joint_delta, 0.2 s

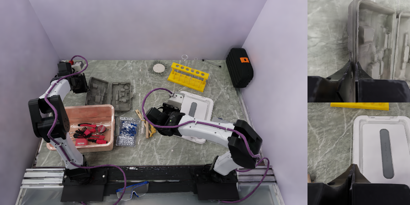R joints 59 89 59 -35 66 62, 283 -109 166, 87 -33 -36, -34 -94 2, 0. L joints 12 108 76 -23 16 1, 448 350 91, 60 -17 -78, 2 -97 22, 8. Camera -166 9 965, 52 -3 -86, -2 -100 2

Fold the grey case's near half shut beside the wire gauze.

L419522599448341541492
